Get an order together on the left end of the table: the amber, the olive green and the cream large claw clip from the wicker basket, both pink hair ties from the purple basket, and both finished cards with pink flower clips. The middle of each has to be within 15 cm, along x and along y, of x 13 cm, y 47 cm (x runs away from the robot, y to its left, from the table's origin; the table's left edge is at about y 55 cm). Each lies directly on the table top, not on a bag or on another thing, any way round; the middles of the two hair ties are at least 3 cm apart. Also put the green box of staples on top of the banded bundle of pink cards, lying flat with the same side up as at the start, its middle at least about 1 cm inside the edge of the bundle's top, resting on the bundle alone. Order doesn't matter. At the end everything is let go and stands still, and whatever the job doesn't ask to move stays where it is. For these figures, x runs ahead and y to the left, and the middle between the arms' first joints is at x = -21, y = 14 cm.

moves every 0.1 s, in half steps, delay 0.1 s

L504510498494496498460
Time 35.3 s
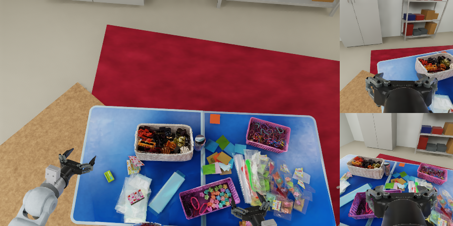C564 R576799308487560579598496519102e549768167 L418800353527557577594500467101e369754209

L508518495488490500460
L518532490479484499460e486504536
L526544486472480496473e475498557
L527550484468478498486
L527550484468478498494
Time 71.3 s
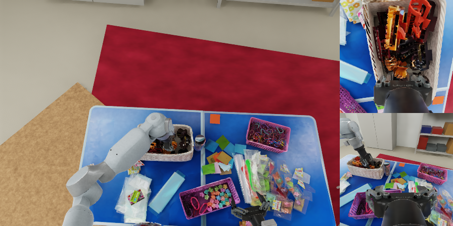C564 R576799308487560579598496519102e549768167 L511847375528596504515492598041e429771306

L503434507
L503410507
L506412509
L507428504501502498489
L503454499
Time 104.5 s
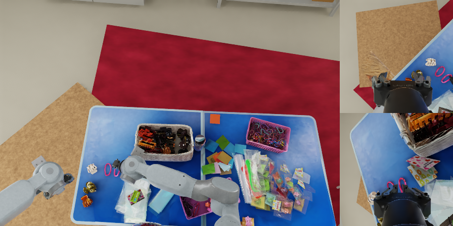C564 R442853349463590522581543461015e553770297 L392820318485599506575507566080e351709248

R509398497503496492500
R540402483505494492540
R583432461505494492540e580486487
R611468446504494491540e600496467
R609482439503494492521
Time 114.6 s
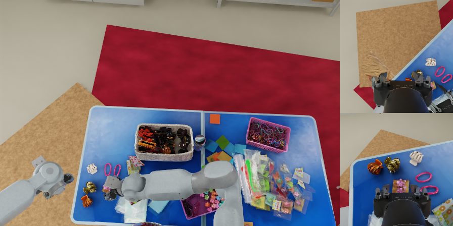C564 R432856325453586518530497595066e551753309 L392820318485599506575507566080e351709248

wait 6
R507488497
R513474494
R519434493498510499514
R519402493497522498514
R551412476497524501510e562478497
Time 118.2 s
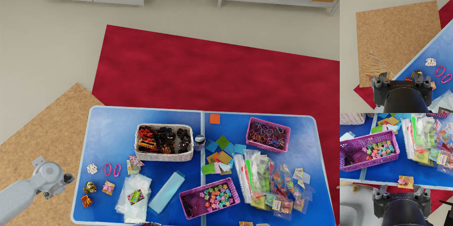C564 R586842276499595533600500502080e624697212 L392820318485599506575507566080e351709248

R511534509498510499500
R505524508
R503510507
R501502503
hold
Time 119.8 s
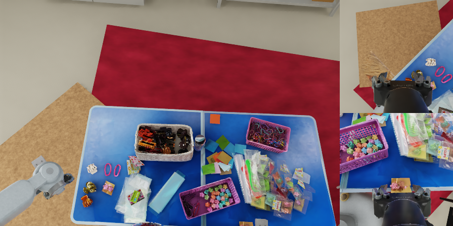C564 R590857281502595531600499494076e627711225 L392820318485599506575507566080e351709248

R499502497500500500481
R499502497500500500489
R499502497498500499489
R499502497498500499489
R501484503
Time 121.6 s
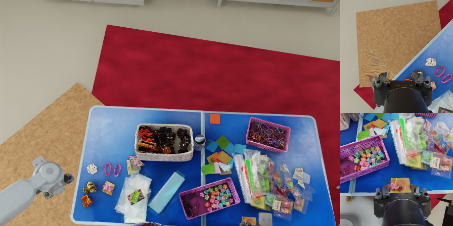C564 R590844285503595531600499493065e625703217 L392820318485599506575507566080e351709248

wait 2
R484494502501496503490
R472490503501492503490
R438478507502484501490
R409468512502478501490
R379464517504472505490
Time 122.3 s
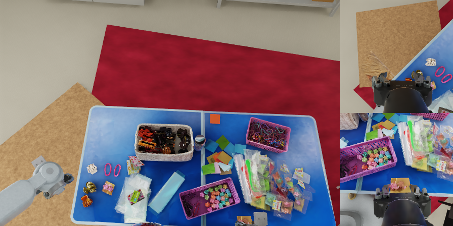C564 R582841286500595531600499501065e626704218 L392820318485599506575507566080e351709248

R372464517504470505490
R366474515502470504490
R364480519504470505490
R362488518504470505490
R366494515504470505490
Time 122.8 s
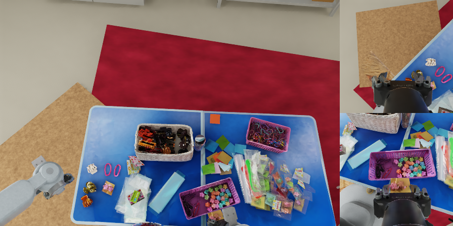C564 R550834290489594532596502527065e627716230 L392820318485599506575508566080e351709248

R364496514502470504490e481604581
R366498515502470504490e469610577
R363502513503472507490
R370506516502472504490
R370506516502472504490
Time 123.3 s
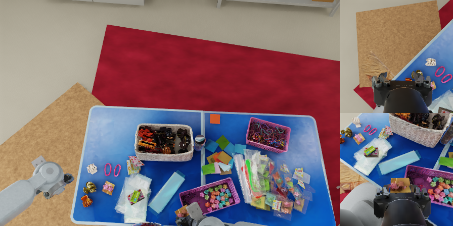C564 R516834294477593530585504553065e619740253 L392820318485599506575508566080e351709248

R372506521505472503490
R373510520503470502490
R373512520503470502490e407546602
R373512522503472502490e401532600
R377514520503472502490
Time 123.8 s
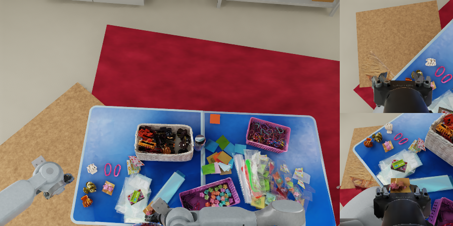C564 R481835298467591525568505574065e598758278 L392820318485599506575508566080e351709248

R376516522503474502490
R377518520504476501490
R376518522504474501490e385494578
R377520520503472502490e383472581
R389532528504472501490
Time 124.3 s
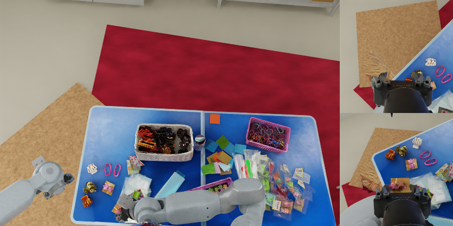C564 R448838300458589517546505588065e571762297 L392820318485599506575508566080e351709248

R400544526506472499490
R443564518506476499490
R481576514503482499490e456472527
R505570510501490498490e471472522
R506550513504492498490
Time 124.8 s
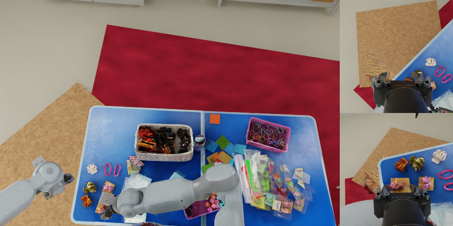C564 R430851303454588509526504597065e552757307 L392820318485599506575508566080e351709248

R506536506
R503526502
R500514500500500500517
R499508497500500500517
R500502500500500500513
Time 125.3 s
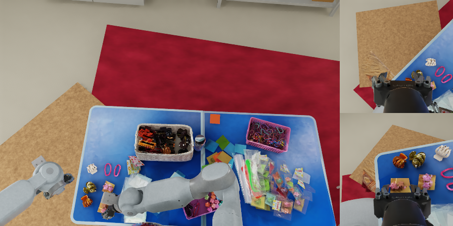C564 R430857305454588509523503597072e549756308 L392820318485599506575508566080e351709248

hold
hold
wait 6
R507490497
R514478497
R516440498
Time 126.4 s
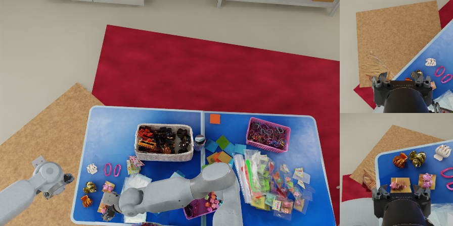C564 R431856304454588508523503597080e551754309 L392820318485599506575508566080e351709248

R512408500
R527390506e542426527
R549390508e559410527
R565406514
R566424509
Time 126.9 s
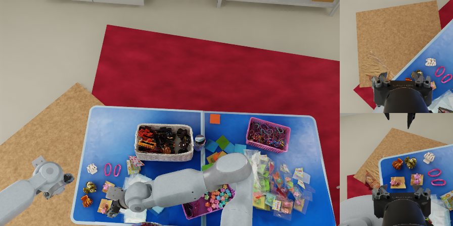C564 R441835305454589508524503597080e561741313 L392820318485599506575508566080e351709248

R556442505e552424505
R544452505e533420507
R533468505
R521482504
R510492499e498466506
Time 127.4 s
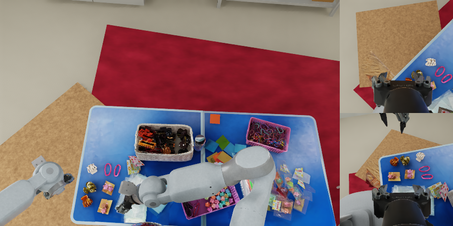C564 R452823307454588509523503597080e572726313 L392820318485599506575508566080e351709248

R504496501e493472507
hold
hold
hold
hold
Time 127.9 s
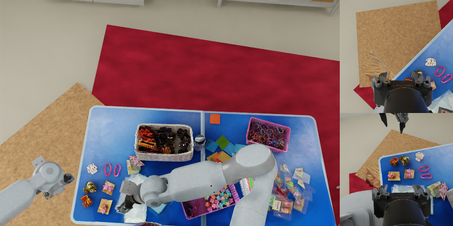C564 R453822307454588509523503597080e572722314 L392820318485599506575508566080e351709248

hold
hold
hold
hold
hold
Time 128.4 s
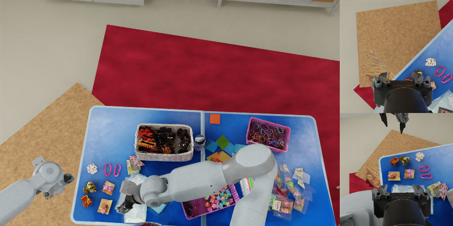C564 R453822307454588509523503597080e572722314 L392820318485599506575508566080e351709248

hold
hold
hold
hold
hold
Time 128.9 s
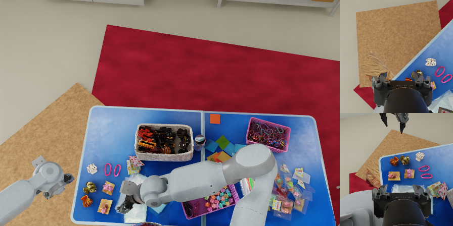C564 R453822307454588509523503597080e572722314 L392820318485599506575508566080e351709248

done
